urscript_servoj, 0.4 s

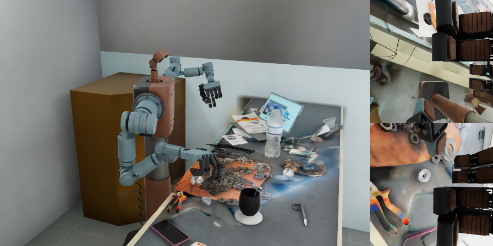R joints 87 -97 77 128 -71 -47 -148, 339 -546 104, 13 -19 -97, -52 82 -23, 29, tips -71 -75 106, -76 -115 113, -51 -122 109, -14 -82 62, 5 -92 52. L joints -151 1 -38 95 7 79 95, 289 413 141, 12 6 -99, 47 -88 0, 83, tips -75 65 113, -92 160 115, -68 172 112, -12 82 61, 8 92 54. Torso joints 256. Base. Head -6 49. Camera 387 -1915 850, -11 93 -34, 99 11 0
servoj([1.5142, -1.6973, 1.3441, 2.2416, -1.2473, -0.8237, -2.5820]) # right
rq_move(205) # right
set_thumb([-0.071, -0.075, 0.106]) # right
set_index([-0.076, -0.115, 0.113]) # right
set_middle([-0.051, -0.122, 0.109]) # right
set_ring([-0.014, -0.082, 0.062]) # right
set_little([0.005, -0.092, 0.052]) # right
servoj([-2.6280, 0.0227, -0.6549, 1.6648, 0.1226, 1.3804, 1.6521]) # left
rq_move(111) # left
set_thumb([-0.075, 0.065, 0.113]) # left
set_index([-0.092, 0.160, 0.115]) # left
set_middle([-0.068, 0.172, 0.112]) # left
set_ring([-0.012, 0.082, 0.061]) # left
set_little([0.008, 0.092, 0.054]) # left
set_torso([0.256])
set_base([0.000, 0.000, 0.0000])
set_head([-0.0981, 0.8499])

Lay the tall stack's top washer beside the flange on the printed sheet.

servoj([1.5343, -1.6620, 1.2731, 2.2354, -1.2822, -0.9015, -2.5501]) # right
rq_move(207) # right
set_index([-0.076, -0.116, 0.113]) # right
set_middle([-0.052, -0.122, 0.109]) # right
set_little([0.005, -0.092, 0.053]) # right
rq_move(110) # left
set_thumb([-0.075, 0.066, 0.113]) # left
set_middle([-0.068, 0.171, 0.112]) # left
set_base([0.000, 0.000, -0.0003])
set_head([-0.0996, 0.8477])
